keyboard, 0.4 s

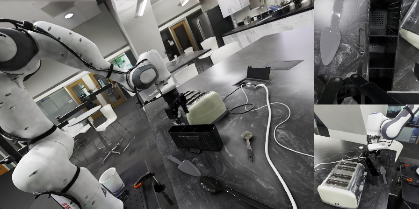R -39 334 672, 0 100 0, 63 0 78, 80. Camera 512, -16 30 94, 88 48 0

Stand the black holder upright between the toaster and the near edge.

> d1 f26
